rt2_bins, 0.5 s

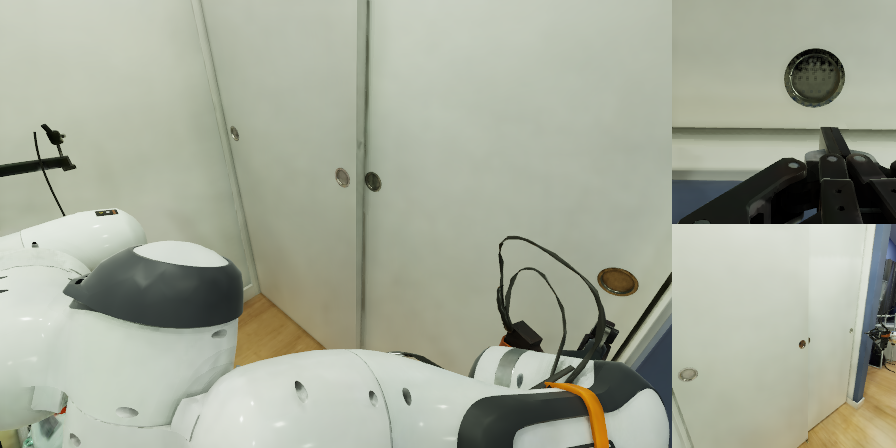R 612 -573 38, 100 -3 0, 0 0 100, 0. Camera 29 -536 511, 58 59 -56, 70 -71 -2

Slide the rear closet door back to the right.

0 128 127 128 128 128 128 255
